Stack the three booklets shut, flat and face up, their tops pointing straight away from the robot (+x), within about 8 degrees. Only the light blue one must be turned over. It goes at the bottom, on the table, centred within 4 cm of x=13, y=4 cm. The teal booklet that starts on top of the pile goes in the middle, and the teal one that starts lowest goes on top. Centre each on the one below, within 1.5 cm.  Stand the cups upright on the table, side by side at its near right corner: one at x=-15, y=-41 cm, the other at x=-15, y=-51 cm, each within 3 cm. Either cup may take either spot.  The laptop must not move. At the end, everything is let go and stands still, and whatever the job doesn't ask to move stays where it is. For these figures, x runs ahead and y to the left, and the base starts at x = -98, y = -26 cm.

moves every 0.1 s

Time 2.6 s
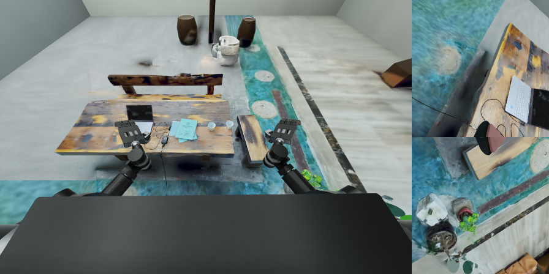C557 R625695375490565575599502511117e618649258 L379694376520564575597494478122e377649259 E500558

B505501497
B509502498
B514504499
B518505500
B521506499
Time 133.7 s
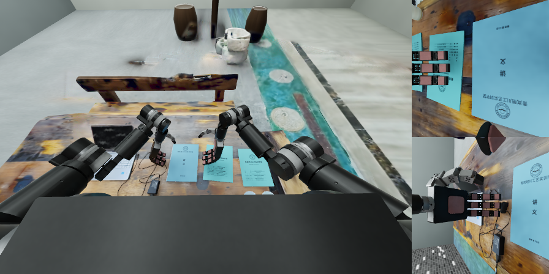C556 R488684362463554576463566435117e569615296 L441701363511562577508422562117e395625301 E500558

L501498500
L500497500
L499497500
L499498501
L500498501
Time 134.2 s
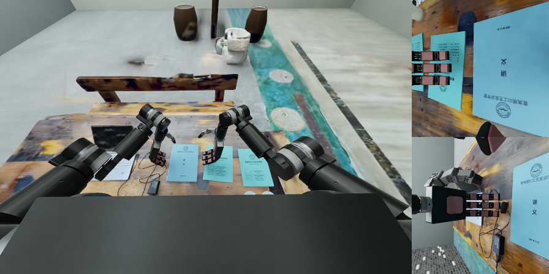C556 R488684362463554576463566435117e569615296 L441699363511562577508422562117e395625301 E500558

L500498500
L500498500
L500497500
L500497500
L500498501
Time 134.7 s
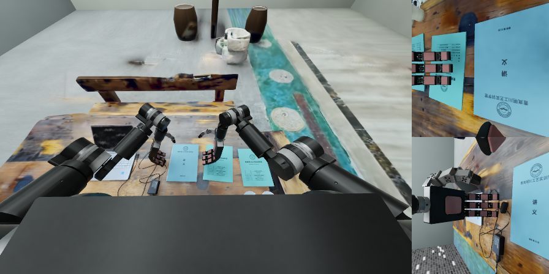C556 R488684362463554576463566435117e569615296 L441698363511562577508422562117e395625302 E500558

L500498501
L500498500
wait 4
B501496500
B501491500
B501486500
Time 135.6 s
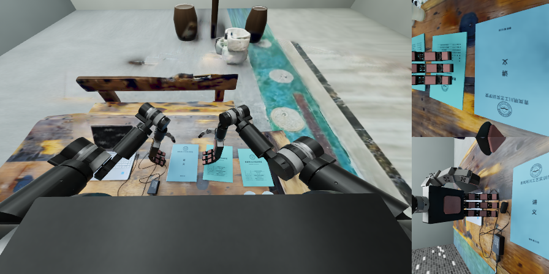C556 R488684362463554576463566435117e569615296 L441697363511562577508422562117e395625302 E500558

B501481500
B501479500
B501478500
B501478500
B501478500
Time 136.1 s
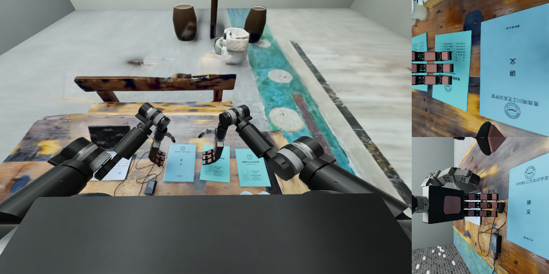C556 R488684362463554576463566435117e569615296 L441697363511562577508422562117e395625302 E500558

B500478500
B500478500
B500478500
B500478500
B500477500
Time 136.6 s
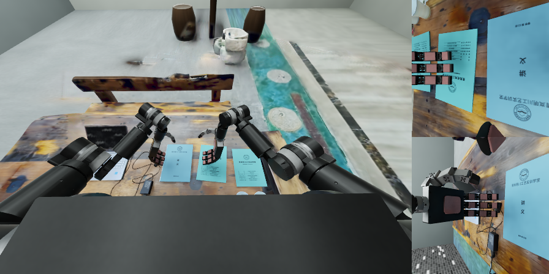C556 R488684362463554576463566435117e569615296 L441697363511562577508422562117e395625302 E500558

B500477500
B500477500
B500478500
B500478500
B500478500
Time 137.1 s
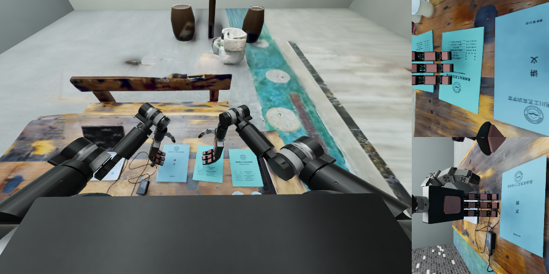C556 R488684362463554576463566435117e569615296 L441697363511562577508422562117e395625302 E500558

B500478500
B500478500
B499478500
B499478500
B499478500
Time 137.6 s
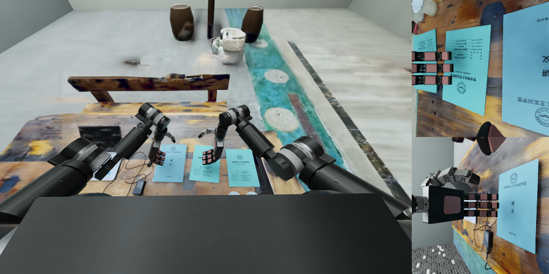C556 R488684362463554576463566435117e569615296 L441697363511562577508422562117e395625302 E500558

B499477500
B499477500
B499477500
B499478500
B499478500
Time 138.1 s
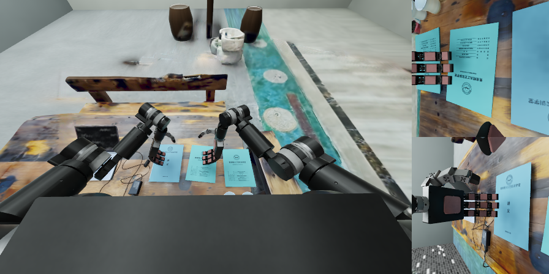C556 R488684362463554576463566435117e569615296 L441697363511562577508422562117e395625302 E500558

B499478500
B499478500
B499478500
B498478500
B498478500
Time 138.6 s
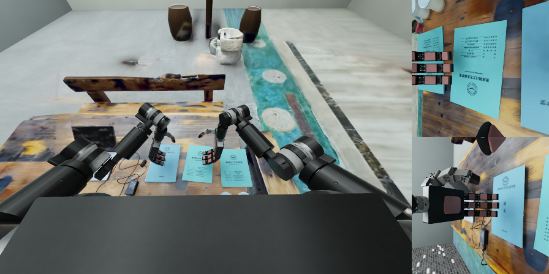C556 R488684362463554576463566435117e569615296 L441697363511562577508422562117e395625302 E500558

B498478500
B498477500
B498477500
B498477500
B498477500
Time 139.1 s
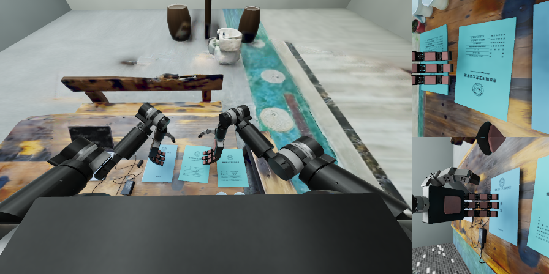C556 R488684362463554576463566435117e569615296 L441697363511562577508422562117e395625302 E500558

B498478501
B498478500
B498478500
B498478500
B497478500
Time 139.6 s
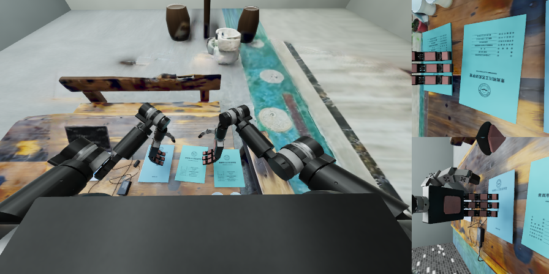C556 R488684362463554576463566435117e569615296 L441697363511562577508422562117e395625302 E500558

B497478500
B497478500
B497478500
B498477500
B498477500
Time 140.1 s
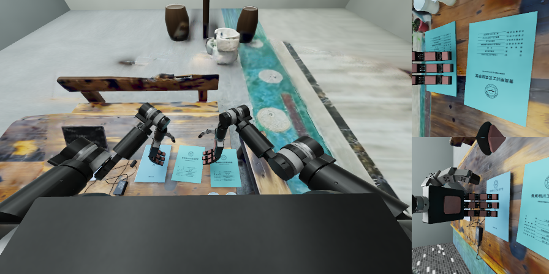C556 R488684362463554576463566435117e569615296 L441697363511562577508422562117e395625302 E500558

B498477500
B498477500
B498478500
B498478500
B497478500
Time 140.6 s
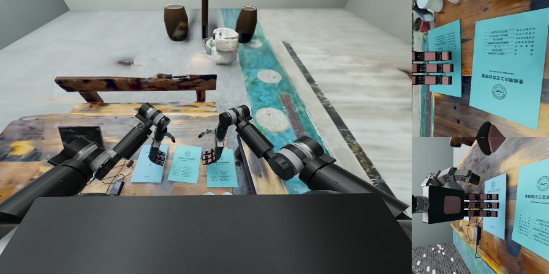C556 R488684362463554576463566435117e569615296 L441697363511562577508422562117e395625302 E500558

B497478500
B497478500
B497478500
B498478500
B498482500
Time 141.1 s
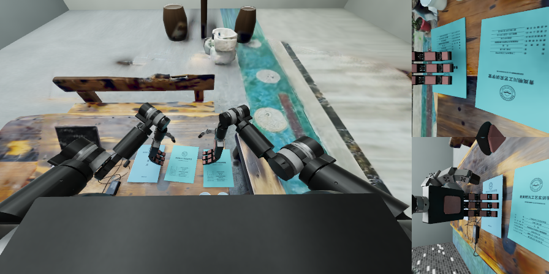C556 R488684362463554576463566435117e568615296 L441697363511562577508422562117e394625302 E500558

B498487500
B498492500
B498495500
hold
hold
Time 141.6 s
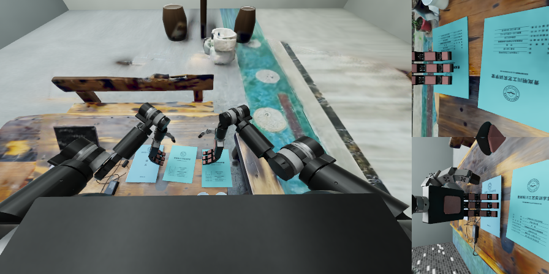C556 R488684362463554576463566435117e569616295 L441697363511562577508422562117e395625302 E500558

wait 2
R505502499500500499500e501502499
R518507497500499497500e508510496
R534513495500498495500e517521491
R550517492500499493500e523529484
R563519489500500492500e528533478
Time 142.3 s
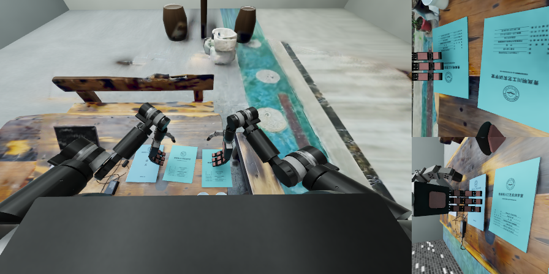C556 R506690359466557575471569434117e576624291 L441697363511562577508422562117e395625302 E500558

R568520486500501491500e529533475
R567519485500502490500e527529475
R555514486500503492500e522522479
R534508491500502495500e513513486
R513504496e505505495
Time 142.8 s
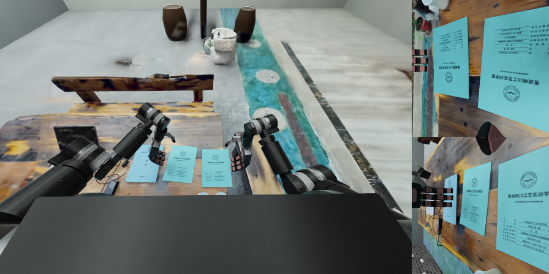C557 R533696352476561575479572434117e587636281 L441697363511562577508422562117e395625302 E500558

R502501499
hold
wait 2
L517501500501500497500e508500499
L559502499501500490500e532497497
L603503492501500483500e557491492
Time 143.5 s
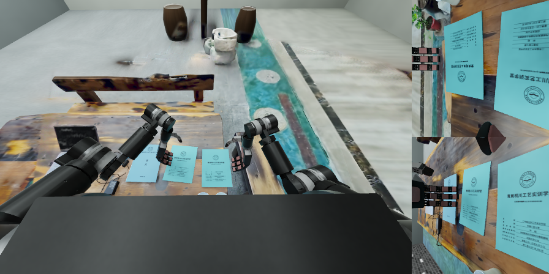C556 R533697352476561575479572434117e587636280 L452698363515560578502421561117e401624301 E500558

L623501479500501481500e568487487
L611499470498501484500e561485484
L572498474498500490500e540489488
L527499488499500496500e515496495
L505500498
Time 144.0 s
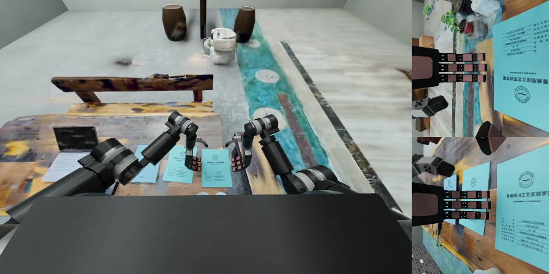C556 R533697352476561575479572434117e587636280 L497698353529556578483423562117e425619295 E500558

hold
hold
hold
R500503500 L500503500
R500506500 L500506500
R500507499 L500506499
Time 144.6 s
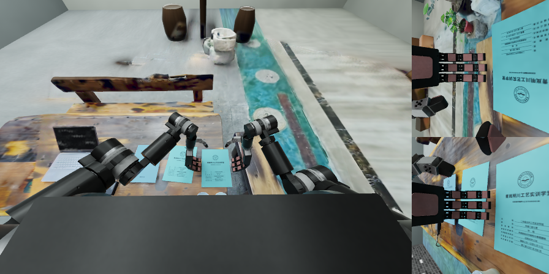C556 R533698352476561575479573434117e587636280 L497699353529556578482423562117e426619295 E500558

R500506499 L500505499
R500505499 L499505499
R500505500 L499505499
R500505500 L500504499
R500504499 L500503500
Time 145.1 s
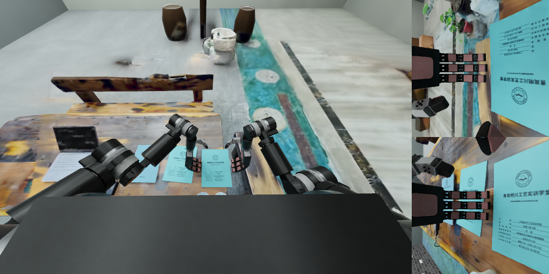C556 R533701352476561575479573434117e587637279 L497701353529556578482424562117e426619294 E500558

R500504499 L500503500
R500503500 L500503499
R500503500 L500503499
R500503500500501501500 L500503500
R500502499 L500502500
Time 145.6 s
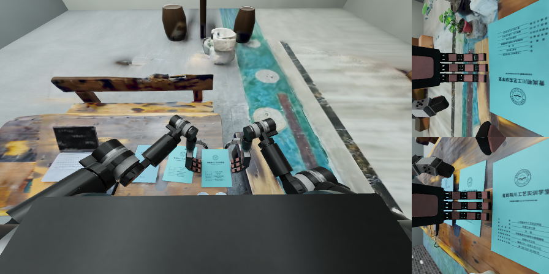C556 R533702352476561576478572435117e587637279 L497703352529556577482424562117e427619294 E500558

R500503499 L500502500
R500503500 L500503500
R500502500 L500502499
R500502500 L500502499
R500503500e504500503 L500503500
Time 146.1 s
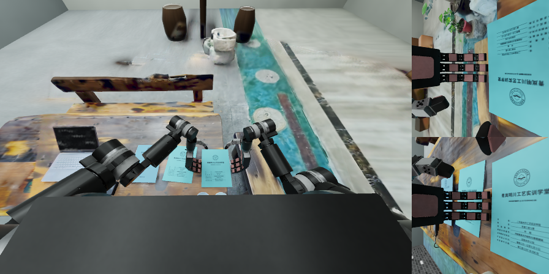C556 R533703352476561576478572435117e588637279 L497704352529556578482423562117e427619294 E500558

R500503499e504500503 L500502500
R501503500 L500502500
R500502500 L500502500
hold
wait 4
R494501500 L500501499500501500500
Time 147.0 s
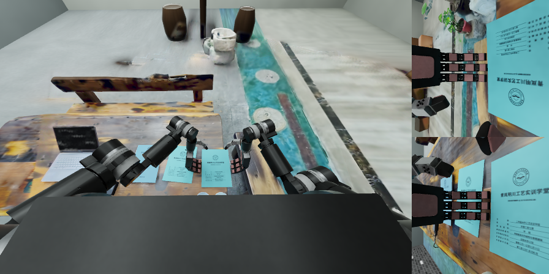C556 R532704352476561576478572435117e588637279 L497705352529556577483423562117e427619294 E500558

R488501500
R487500501 L500501500
R486500501 L501501500
R485500500500499499500 L501501499
R487499500
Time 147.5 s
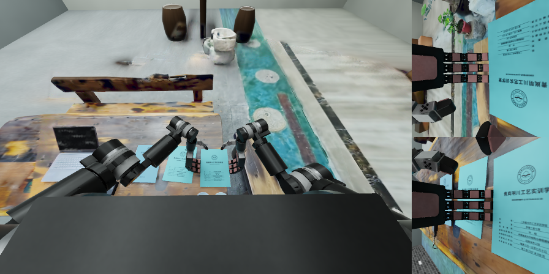C556 R526705352477562575479572434117e584635281 L497705352530556577483423562117e428618294 E500558

R493499500
R498499500
R499498500 L506499500
R499496500 L512497500
R499496500 L513496499
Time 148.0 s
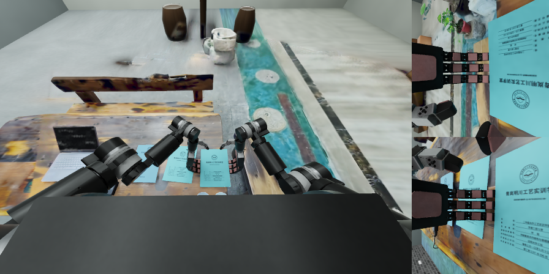C556 R525704352477562575479572434117e582634281 L500705352529556577484423562118e429617294 E500558

R499493501 L508492499
R499489501e505499506 L503489500
R489484501e498494509 L491484500
R480480501 L481480500
R475479500 L477481501
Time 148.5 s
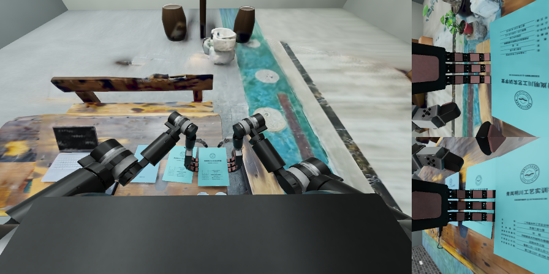C556 R521697352477562575479572434117e581632284 L497697352529556577483423562118e425619295 E500558

R475479500 L477481501
R486488500 L487490501
R496497500 L498498501e496499504
Le499497504
hold
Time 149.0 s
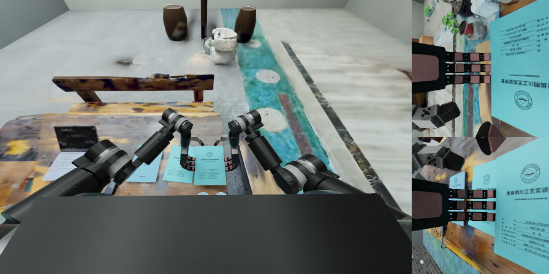C556 R515692352477561575479573434117e577629286 L491693352529556577483423562118e418622296 E500558

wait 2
B498504500
B498509500
B498514500
B498519500
B498521500
B498522500
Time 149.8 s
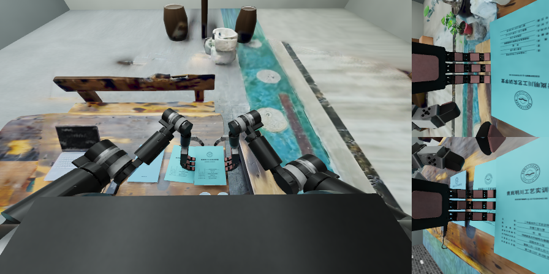C556 R515692352477561575479573434117e577629286 L491693352529556577483423562118e418622296 E500558

B498523500
B498523500
B498523500
B498523500
B498522500
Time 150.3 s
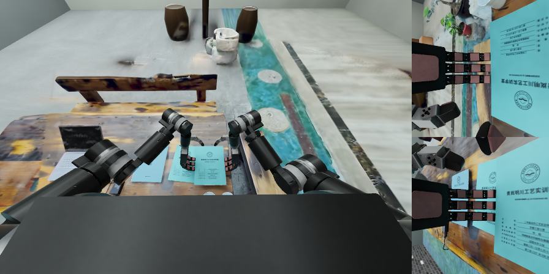C556 R515692352477561575479573434117e577629286 L491693352529556577483423562118e418622296 E500558

B498522500
B498522500
B498523500
B498523500
B498523500
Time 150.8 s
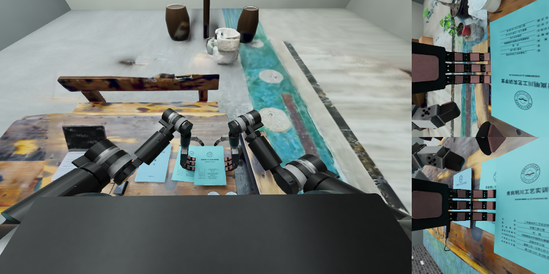C556 R515692352477561575479573434117e577629286 L491693352529556577483423562118e418622296 E500558

B498523500
B498523500
B498522500
B499522500
B499522500
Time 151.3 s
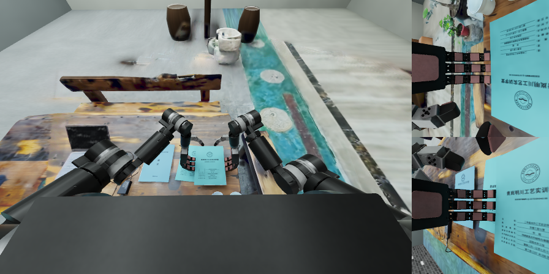C556 R515692352477561575479573434117e577629286 L491693352529556577483423562118e418622296 E500558

B499522500
B499523500
B499523500
B499523500
B499523500
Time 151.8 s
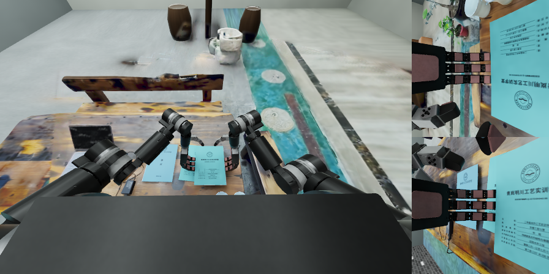C556 R515692352477561575479573434117e577629286 L491693352529556577483423562118e418622296 E500558

B499523500
B499523500
B499523500
B499522500
B499522500
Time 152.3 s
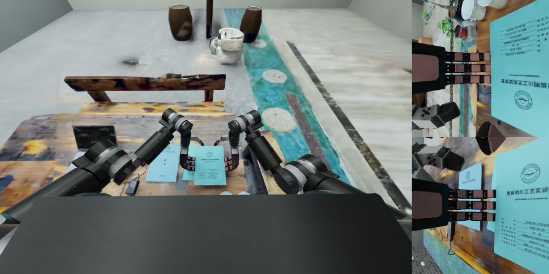C556 R515692352477561575479573434117e577629286 L491693352529556577483423562118e418622296 E500558

B499522500
B499522500
B499523500
B499523500
B499523500
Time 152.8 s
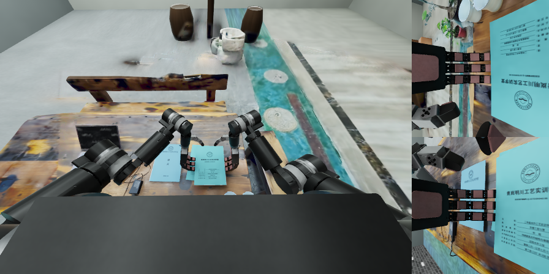C556 R515692352477561575479573434117e577629286 L491693352529556577483423562118e418622296 E500558

B499523500
B499523500
B499523500
B499523500
B499522500
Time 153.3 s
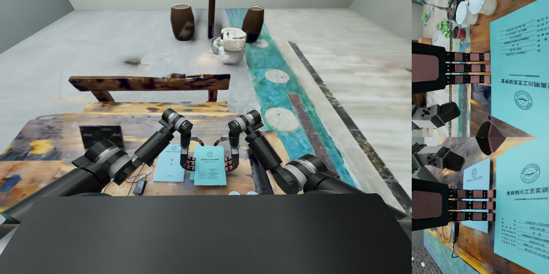C556 R515692352477561575479573434117e577629286 L491693352529556577483423562118e418622296 E500558

B499522500
B499522500
B499522500
B499523500
B500523500
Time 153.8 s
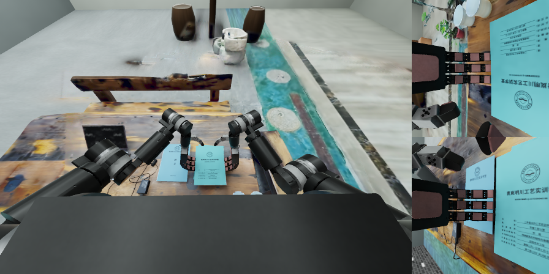C556 R515692352477561575479573434117e577629286 L491693352529556577483423562118e418622296 E500558

B500523500
B500523500
B500523500
B500523500
B500522500
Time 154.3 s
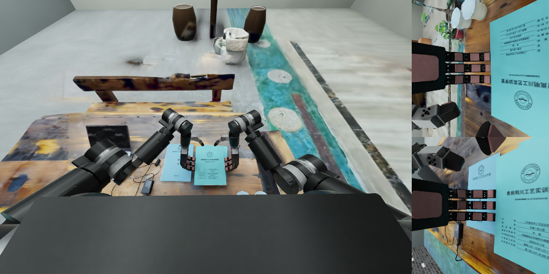C556 R515692352477561575479573434117e577629286 L491693352529556577483423562118e418622296 E500558

B500522500
B500522500
B500522500
B500523500
B500523500
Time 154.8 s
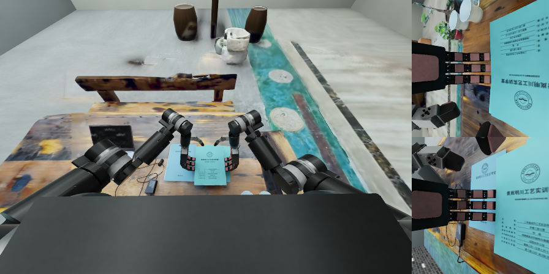C556 R515692352477561575479573434117e577629286 L491693352529556577483423562118e418622296 E500558

B500523500
B500523500
B500523500
B500523500
B500523500
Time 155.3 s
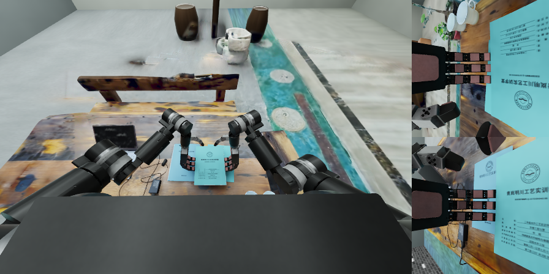C556 R515692352477561575479573434117e577629286 L491693352529556577483423562118e418622296 E500558

B500522500
B500522500
B500522500
B500522500
B500523500
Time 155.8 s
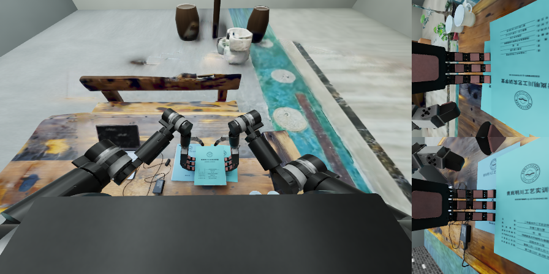C556 R515692352477561575479573434117e577629286 L491693352529556577483423562118e418622296 E500558

B500523500
B500523500
B500523500
B500523500
B500523500
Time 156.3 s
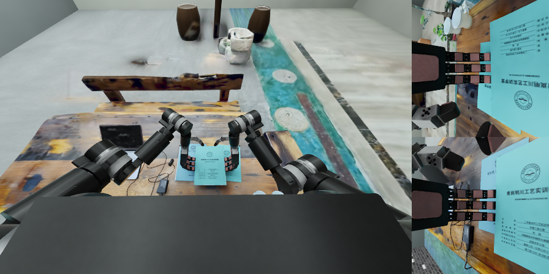C556 R515692352477561575479573434117e577629286 L491693352529556577483423562118e418622296 E500558

B500522500
B500522500
B501522500
B501523500
B501523500
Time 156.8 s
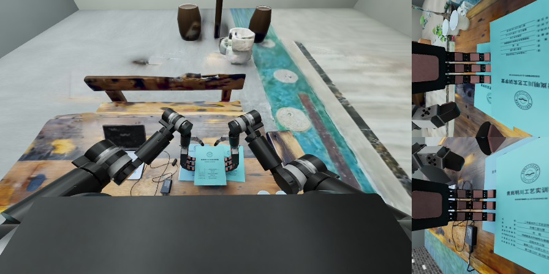C556 R515692352477561575479573434117e577629286 L491693352529556577483423562118e418622296 E500558

B501523500
B501523500
B501523500
B501522500
B501517500
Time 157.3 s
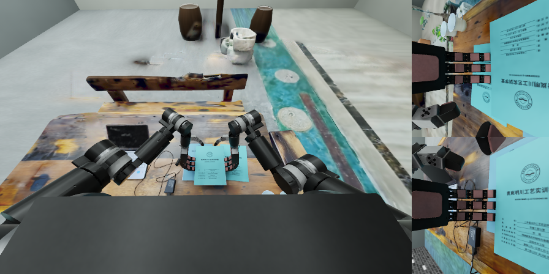C556 R515692352477561575479573434117e577629286 L491693352529556577483423562118e418622296 E500558

B501512500
B501508500
hold
hold
hold
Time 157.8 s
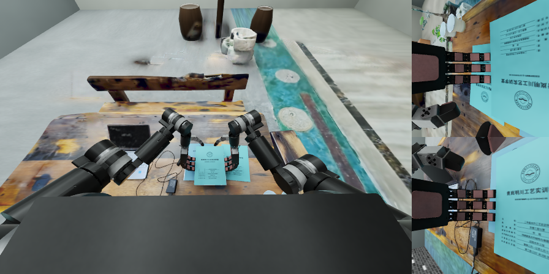C556 R515692352477561575479573434117e577629286 L491693352529556577483423562118e418622296 E500558

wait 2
R495500504500500501500 L496502503
R492501507499501502500 L492503507
R491502508 L490503508499501500500
R491502508500500502500 L490503508
R491501507 L491503508
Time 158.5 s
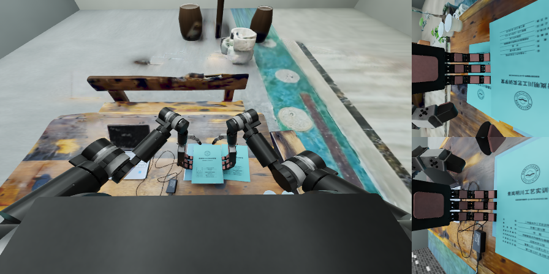C556 R511693356476561575477572434117e574625288 L486694356530557577484424563118e415622298 E500558

R491502507500500502500 L491504508
R493501505 L494502506
R493501505500500501500 L494502506
R491501507500500502500 L491503507
R491501507e499492509 L490503508
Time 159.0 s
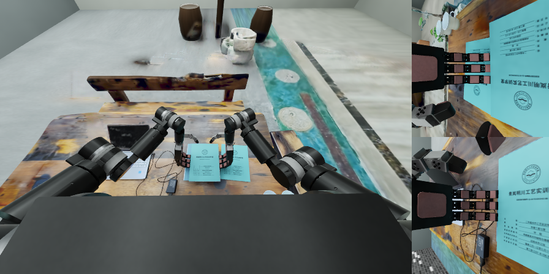C557 R507695359474561575475571434117e572622291 L481696360530557576484424563118e413621299 E500558

R491502508500501502500 L491503508
R492502508 L491503508
R491502507500500502500 L491503508
R494501505 L494502505
R494503501 L494504501500501501500
